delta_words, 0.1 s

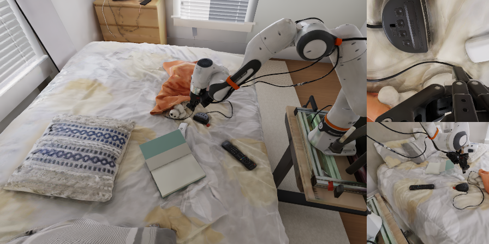R 58 854 875, -13 98 12, -65 1 -76, 0. Camera 962, 0 74 67, 100 0 0

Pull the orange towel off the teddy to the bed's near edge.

R right 27 up 2 away 22 tipnear 2 ccw 3 tipright 3 open 1
